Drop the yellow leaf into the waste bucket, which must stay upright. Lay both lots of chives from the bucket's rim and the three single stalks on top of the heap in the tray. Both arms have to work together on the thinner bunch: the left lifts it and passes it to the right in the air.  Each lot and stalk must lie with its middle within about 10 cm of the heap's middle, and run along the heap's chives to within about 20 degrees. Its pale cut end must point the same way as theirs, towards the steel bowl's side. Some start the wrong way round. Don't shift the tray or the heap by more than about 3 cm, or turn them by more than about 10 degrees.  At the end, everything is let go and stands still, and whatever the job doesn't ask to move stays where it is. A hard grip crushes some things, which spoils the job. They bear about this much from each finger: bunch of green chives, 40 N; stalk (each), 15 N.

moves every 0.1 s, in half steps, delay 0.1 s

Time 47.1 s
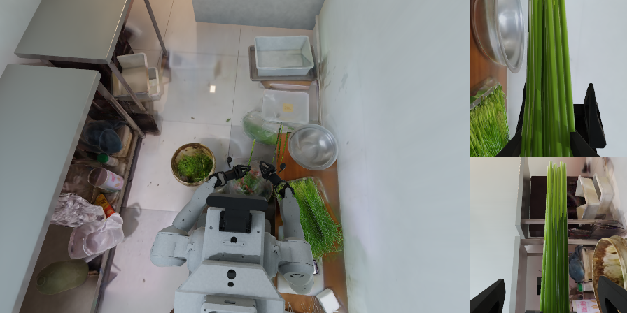C570 R539809354436501577500600499069e581809204 L529811347593504536504400500031e418812237

R494498502 L512488501
R494500502 L500492504
R496500500 L498496502
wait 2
L500496502
hold
R489502509
R477502522
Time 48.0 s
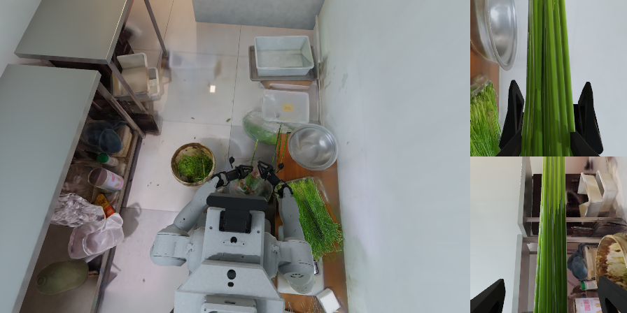C570 R539809355436500577500600500069e581809205 L531809347594502535502400500031e418813239

R472500528
R474494526
R479496519
R487500511
R491502509500500502495
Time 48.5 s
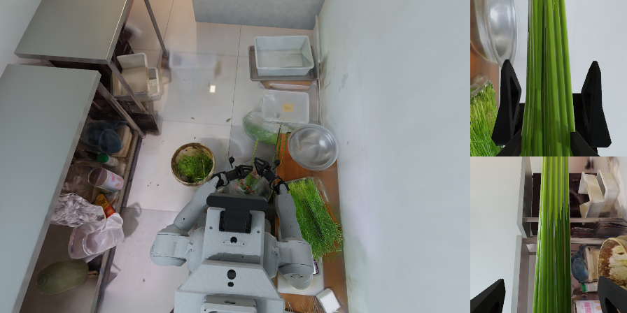C570 R534808360436500577501600500069e579811210 L531809347594502535502400500031e418813239

R489502509500500502495
R485502511498500500490
R485498511500500500490
R487498513500500500490
R489500511500500500490
